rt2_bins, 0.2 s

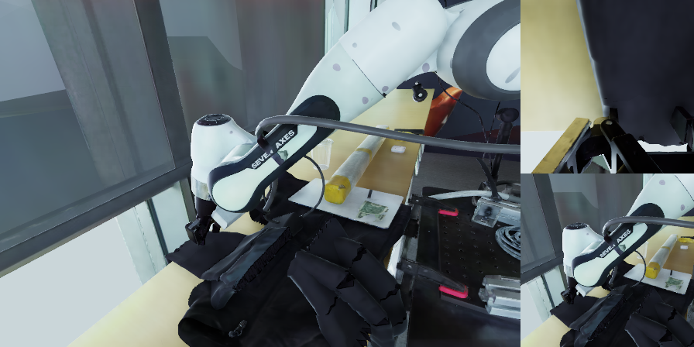R 797 224 14, 27 0 -96, -1 100 -1, 53. Camera 341 578 444, 54 -73 -41, -82 -56 -9

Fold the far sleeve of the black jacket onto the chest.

0 128 128 128 128 128 128 102
